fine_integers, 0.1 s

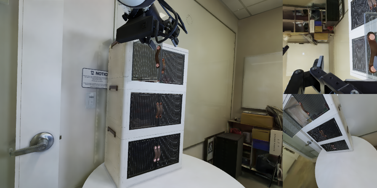R 514 203 698, 24 -88 -42, 97 26 1, 87. Camera 136 565 532, 82 -57 -3, -57 -82 5
51419,20269,69760,12853,16608,-8149,8700

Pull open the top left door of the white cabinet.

51528,20281,69327,12800,16727,-7938,8694
